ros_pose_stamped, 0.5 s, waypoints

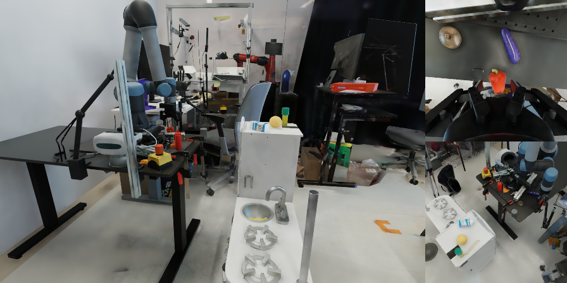R 86 295 612, -5 5 -100, -100 -8 5, 68. Camera 642 -1108 974, -18 93 -31, 98 19 0
pose: {position: {x: 0.0857, y: 0.2945, z: 0.6120}, orientation: {x: -0.732, y: 0.680, z: 0.038, w: 0.002}}
gripper: {position: 0.0679}

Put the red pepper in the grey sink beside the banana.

pose: {position: {x: 0.0823, y: 0.2944, z: 0.5831}, orientation: {x: -0.735, y: 0.677, z: 0.038, w: 0.000}}
gripper: {position: 0.0677}
